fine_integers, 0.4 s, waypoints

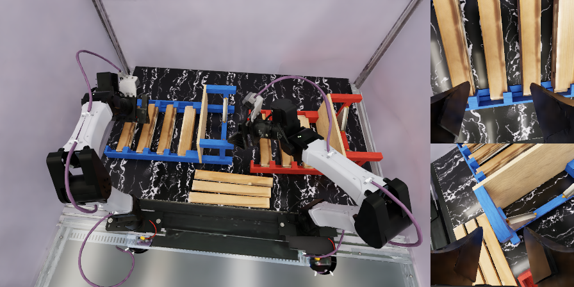R 254 -48 204, 38 84 -39, 83 -50 -24, 58. L 346 321 156, 56 -15 -82, -13 -99 9, 82. Camera -193 -1 899, 51 3 -86, 3 -100 -1
25367,-4841,20415,-19481,-9096,-10888,5757,34582,32142,15637,28796,-1514,8912,8224

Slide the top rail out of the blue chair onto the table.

25094,-3065,20705,-17152,-12050,-10866,5645,37734,37246,12200,30283,-1246,5687,8186
